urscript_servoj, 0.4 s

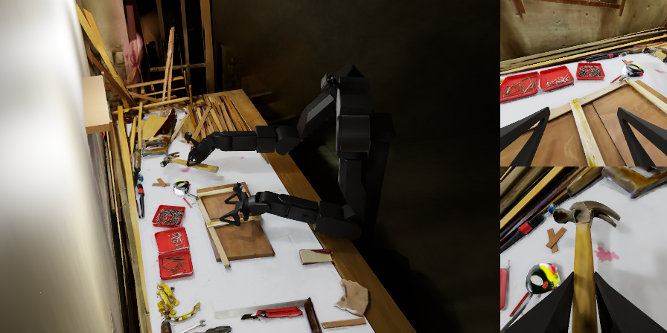R joints -43 -6 15 -50 -17 -28 49, 663 -99 73, 65 2 -76, -21 -96 -21, 29. L joints -4 -4 2 106 5 -1 -32, 442 229 95, 94 0 -35, 0 -100 2, 99. Camera 153 1562 1228, 12 -82 -56, -99 -14 0
servoj([-0.7570, -0.1071, 0.2547, -0.8731, -0.3038, -0.4897, 0.8497]) # right
rq_move(180) # right
servoj([-0.0713, -0.0699, 0.0363, 1.8463, 0.0909, -0.0094, -0.5645]) # left
rq_move(2) # left

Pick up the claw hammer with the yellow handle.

servoj([-0.7678, -0.0996, 0.2629, -0.8992, -0.2986, -0.4845, 0.8473]) # right
rq_move(255) # right
